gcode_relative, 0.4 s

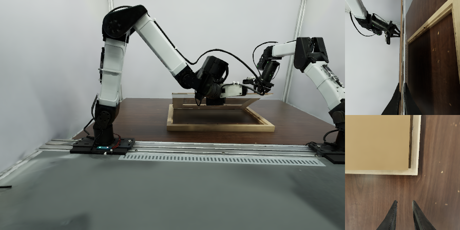R 471 -282 82, -3 30 -95, 100 7 -1, 30. L 192 -25 148, 83 -48 -29, -34 -1 -94, 8. Camera -560 130 303, 95 6 -31, 6 -100 0

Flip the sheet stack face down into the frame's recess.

T1 G91 G1 X0.0 Y0.0 Z0.0 A0.0 B0.0 C0.0 S30.0
T2 G91 G1 X0.0 Y0.0 Z0.0 A0.0 B0.0 C0.0 S0.0
